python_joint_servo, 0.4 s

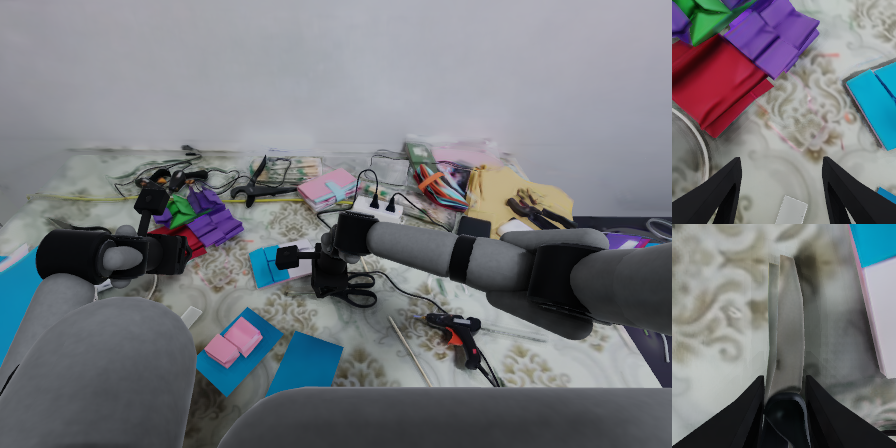R joints -35 6 -65 -78 -14 49 -52, 465 89 31, -3 25 -97, 100 4 -2, 25. L joints 22 41 31 -133 36 68 -12, 473 370 142, 65 -5 -76, -8 -100 0, 50. Torso joints 667. Base. Camera 63 60 644, 70 0 -72, 0 -100 1
right.servo_j([-0.609, 0.110, -1.140, -1.363, -0.246, 0.861, -0.911])
right.gripper.move(0.025)
left.servo_j([0.376, 0.721, 0.534, -2.319, 0.637, 1.184, -0.218])
left.gripper.move(0.050)
torso.move(0.667)
base.move(0.000, 0.000, 0.000)

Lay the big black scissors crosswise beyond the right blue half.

right.servo_j([-0.597, 0.099, -1.137, -1.338, -0.255, 0.847, -0.904])
right.gripper.move(0.000)
left.gripper.move(0.052)
